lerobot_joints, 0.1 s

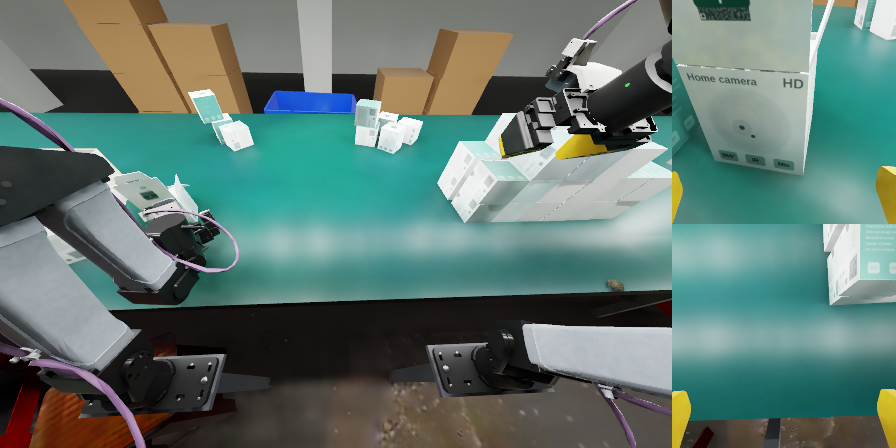R joints -13 77 97 -83 -6 -11, 274 -358 309, 46 -1 -89, -2 -100 0, 93. L joints -4 110 12 84 -39 -9, 335 392 67, 79 58 -20, 59 -81 -1, 93. Camera -12 -5 466, 64 -4 -76, -4 -100 2
{"right_j1.pos": -13.3, "right_j2.pos": 77.4, "right_j3.pos": 97.3, "right_j4.pos": -83.3, "right_j5.pos": -5.6, "right_j6.pos": -10.8, "right_grip.pos": 100, "left_j1.pos": -3.9, "left_j2.pos": 110.4, "left_j3.pos": 11.5, "left_j4.pos": 83.7, "left_j5.pos": -38.7, "left_j6.pos": -9.1, "left_grip.pos": 100}

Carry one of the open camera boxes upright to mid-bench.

{"right_j1.pos": -13.3, "right_j2.pos": 77.4, "right_j3.pos": 97.3, "right_j4.pos": -83.3, "right_j5.pos": -5.6, "right_j6.pos": -10.8, "right_grip.pos": 100, "left_j1.pos": -1.5, "left_j2.pos": 111.2, "left_j3.pos": 13.3, "left_j4.pos": 83.1, "left_j5.pos": -36.2, "left_j6.pos": -8.4, "left_grip.pos": 100}
